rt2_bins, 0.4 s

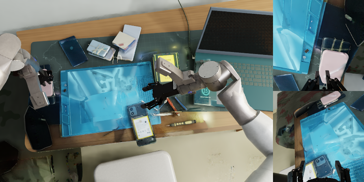R 386 -105 118, 5 83 -56, 90 -28 -34, 70. L 535 258 86, 0 0 -100, -17 99 0, 14. Camera 153 -23 969, 30 -6 -95, -21 -98 0

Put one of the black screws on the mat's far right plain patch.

0 128 186 106 81 126 181 0 124 153 138 128 128 128 203
